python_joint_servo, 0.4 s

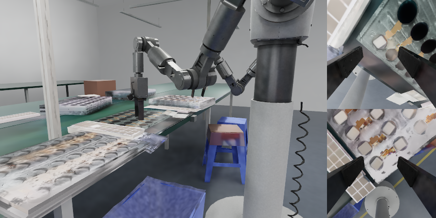R joints 128 -82 -93 -110 -10 132 36, 438 -410 96, 26 -26 -93, -71 -71 0, 68. L joints -123 -114 115 -79 5 119 -76, 536 176 62, 0 1 -100, 70 -72 -1, 70. Camera 30 966 266, 43 -88 -18, -90 -43 -1
right.servo_j([2.229, -1.436, -1.621, -1.925, -0.168, 2.295, 0.625])
right.gripper.move(0.068)
left.servo_j([-2.148, -1.988, 2.015, -1.373, 0.089, 2.070, -1.324])
left.gripper.move(0.070)

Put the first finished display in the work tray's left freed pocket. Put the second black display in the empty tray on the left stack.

right.servo_j([2.237, -1.473, -1.643, -1.855, -0.238, 2.247, 0.712])
right.gripper.move(0.053)
left.servo_j([-2.180, -1.992, 2.113, -1.222, -0.005, 1.951, -1.477])
left.gripper.move(0.055)
